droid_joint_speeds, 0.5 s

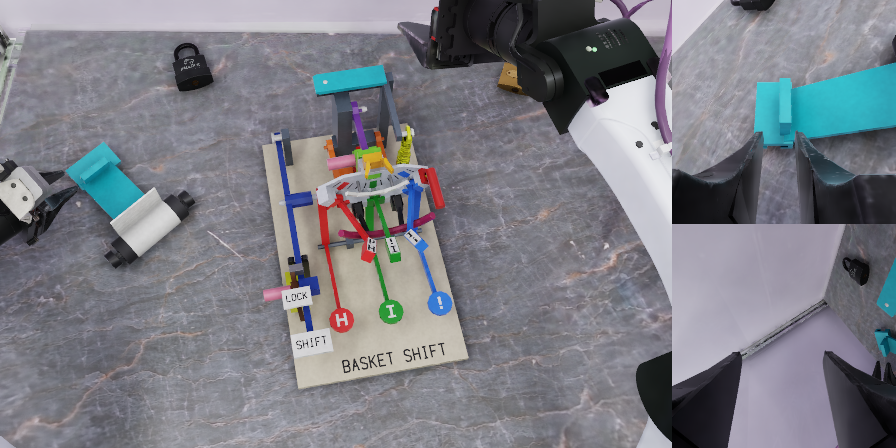R joints 20 110 114 -35 -1 103, 517 -72 340, 79 33 -51, -55 4 -83, 60. L joints 29 114 50 31 64 54, 439 391 72, 76 -61 -23, -64 -66 -39, 22. Camera 5 6 868, 42 1 -91, 0 -100 -1

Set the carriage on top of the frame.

[0.00, 0.00, 0.00, 0.00, 0.00, 0.00, 0.32, -0.03, 0.08, 0.02, 0.09, -0.03, -0.04, 0.75]
